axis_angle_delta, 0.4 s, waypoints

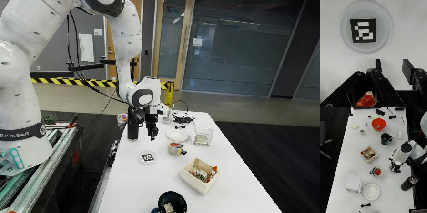R 474 225 111, 8 4 -100, -25 97 2, 38. Camera 348 -519 615, 19 90 -38, 98 -16 10

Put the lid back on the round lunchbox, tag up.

position: -2.1 0.8 -3.4; rotation: -0.27 0.34 0.90 4.4
